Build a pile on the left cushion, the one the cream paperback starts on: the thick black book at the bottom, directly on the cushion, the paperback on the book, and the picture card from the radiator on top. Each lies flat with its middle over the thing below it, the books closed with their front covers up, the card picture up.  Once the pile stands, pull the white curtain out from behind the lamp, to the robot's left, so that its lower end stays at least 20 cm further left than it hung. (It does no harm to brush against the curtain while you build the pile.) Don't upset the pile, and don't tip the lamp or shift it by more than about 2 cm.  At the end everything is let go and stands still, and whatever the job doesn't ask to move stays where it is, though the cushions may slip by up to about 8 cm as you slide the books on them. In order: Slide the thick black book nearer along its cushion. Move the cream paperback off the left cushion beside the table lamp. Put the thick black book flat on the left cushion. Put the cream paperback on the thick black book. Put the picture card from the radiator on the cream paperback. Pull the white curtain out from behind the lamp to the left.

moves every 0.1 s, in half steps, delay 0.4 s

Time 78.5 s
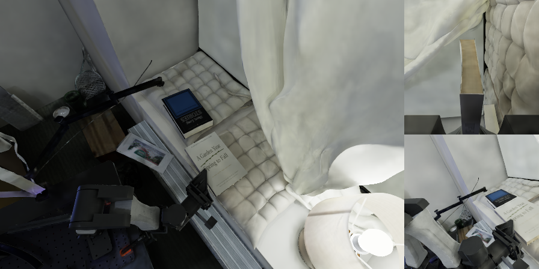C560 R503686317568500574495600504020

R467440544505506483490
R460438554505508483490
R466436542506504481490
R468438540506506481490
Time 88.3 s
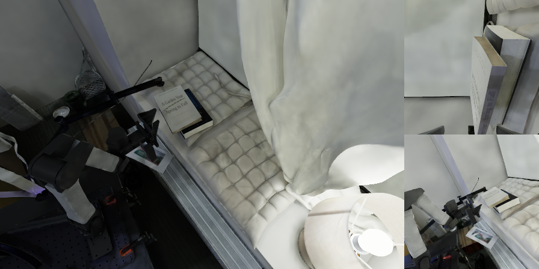C560 R456685379576504565499600495074

R517474524508494496500
R517476524505496497500
R520474523506496495500
R522474524508496496500
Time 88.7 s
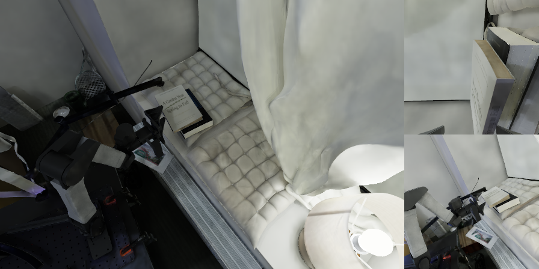C560 R461685382576504565499600495074

R522476522508496496500
R522474522508498496500
R515474517508498496500
R512474516505498497500
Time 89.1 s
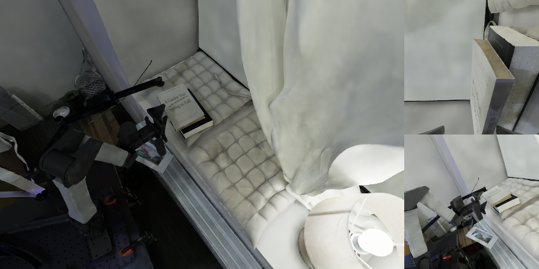C560 R463686384575504566499600495074

R508474513505496497500
R508474513508496496500
R507470513508498496500
R507472513508498496500
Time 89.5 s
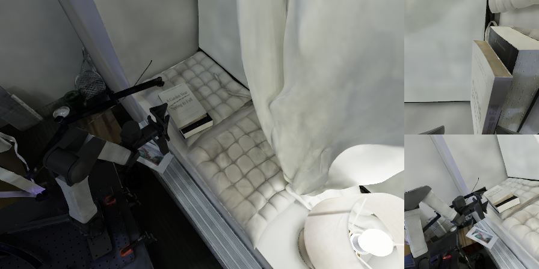C560 R465686385575504566499600495074

R505474510508498496500
R504480508505498497500
R501486504
R499490502
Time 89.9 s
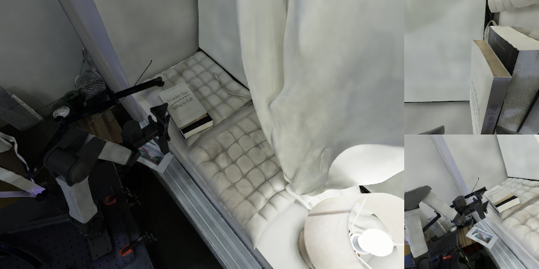C560 R465686386575504566499600495074

R499492502
R500494500
R500494500
R500496500
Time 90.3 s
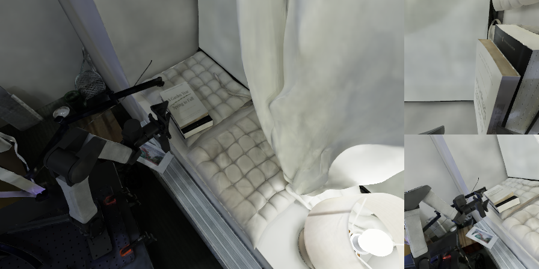C560 R466684387574503567500600497074

hold
R500496500
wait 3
R473492485
R448486471
R432484457
R429498459488496498500
R437518461477492495500
R450534465463486492500
R452544472455482490500
R450542478454476487500
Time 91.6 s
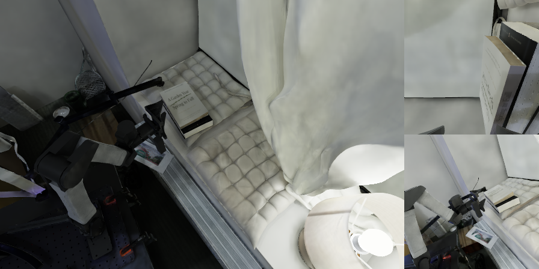C560 R460679384573500568501600499074

R450540478454474486500
R450544478454472487500
R450546478452472487500
R450546480454470486500
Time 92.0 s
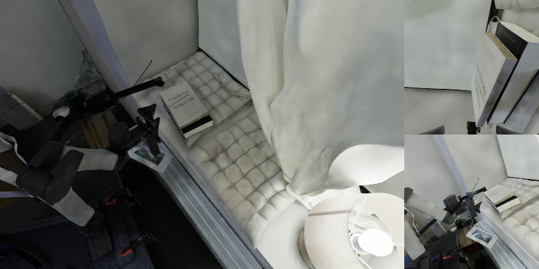C560 R455681380571508570503599485074

R453538483457470484500
R457536489459470485500
R462532494459470485500
R465528499466466481500
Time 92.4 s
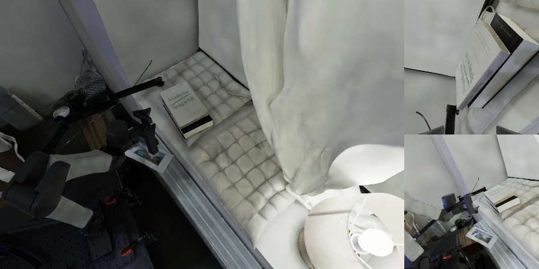C560 R449687377561525575512590459074

R462530501472462476500
R460542502472458474500
R460556500468458475500
R460574502466456475500
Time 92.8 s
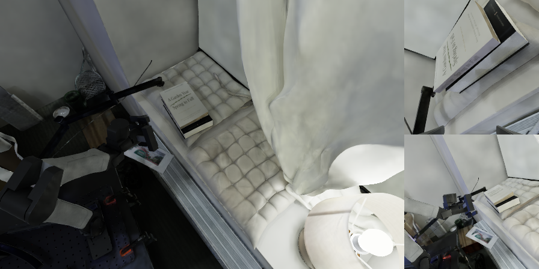C560 R445694373554540574521578442074

R461580502465456476500
R463582503466454475500
R463578505468454475500
R465576506470454476500
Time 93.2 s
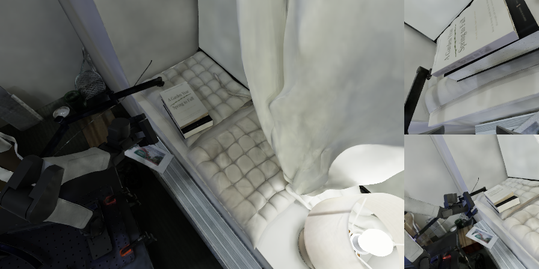C560 R441699374545544577542566438074

R463576503470454476500
R463576503471454474500
R463576503469454473500
R466582502469454473500
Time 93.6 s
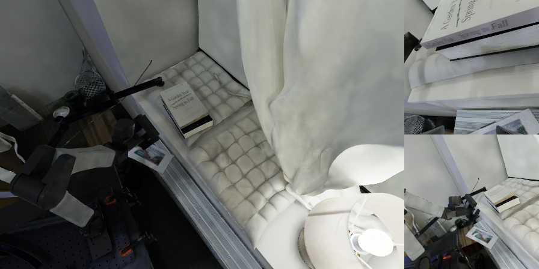C560 R439708374536552578559552438074

R471586499468456475500
R474600496472460476500
R478606497475462480500
R478594495480468483500
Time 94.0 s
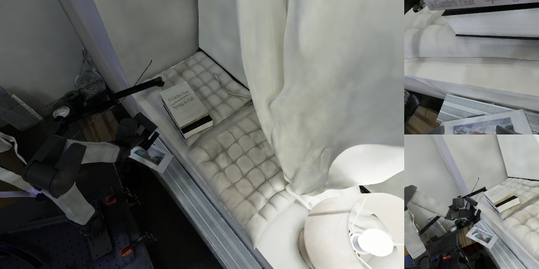C560 R435720375526559576578533448074

R482590496482470484500
R483590501486472485500
R484596499485472487500
R482580490484478491500
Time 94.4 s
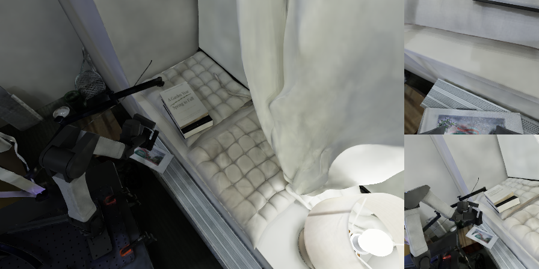C560 R434733376519566573590518460074

R480570490486480491500
R482560496490482493500
R482560496492482493500
R480558490489484494500
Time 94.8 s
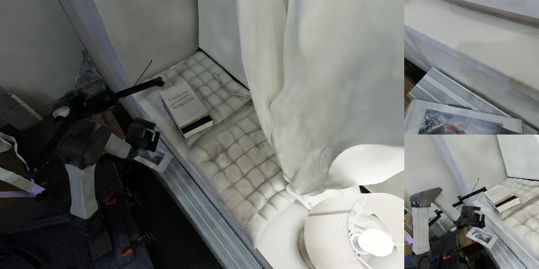C560 R434745377516568571595509469074

R479552487489486496500
R480544490490488497500
R480540491492488498500
R478540489492490498500
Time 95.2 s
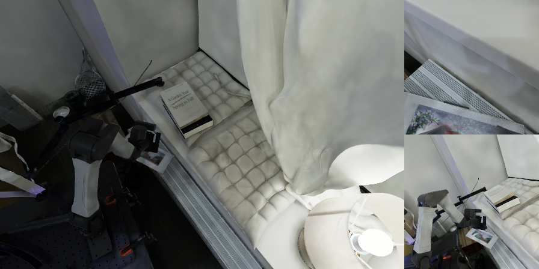C560 R435751379515569571597505475074

R479542487492490499500
R479542487492490499500
R479536487492492499500
R480528485492492499500
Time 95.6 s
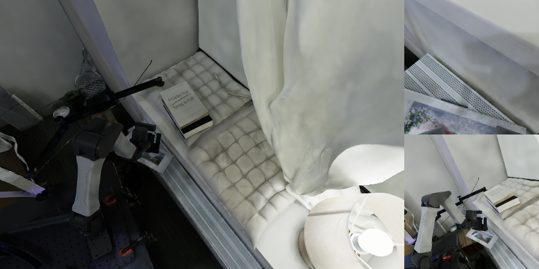C560 R435756379514570570598502479074

R480524485494494500500
R479524487493494502500
R478524485493494502500
R478524485493494502500
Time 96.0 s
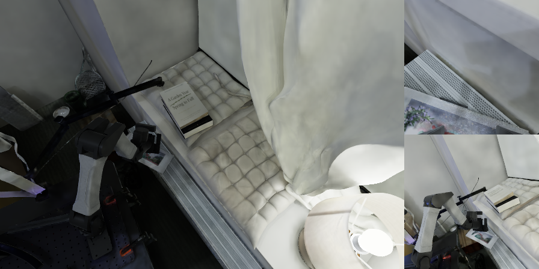C560 R435758379513570570598501481074

R480522483493496502500
R488516486495498503500
R493510489
R497506491
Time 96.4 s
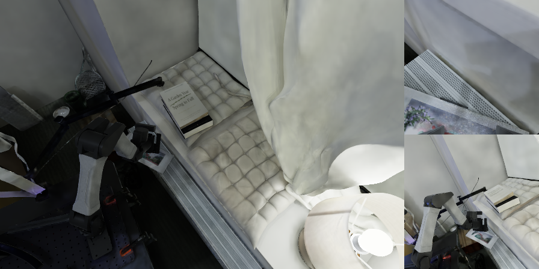C560 R434759379512571570598500483074

R497506491
R497504491
R499504491
R499502496
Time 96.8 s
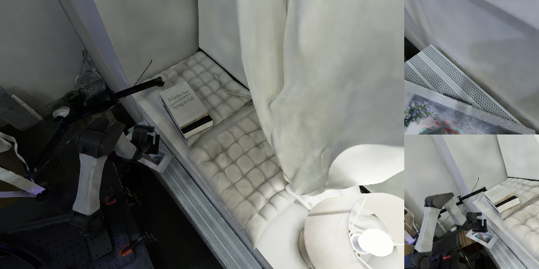C560 R433761379511572569599500484074

hold
hold
R490520512500508500500
R481540526500514500500
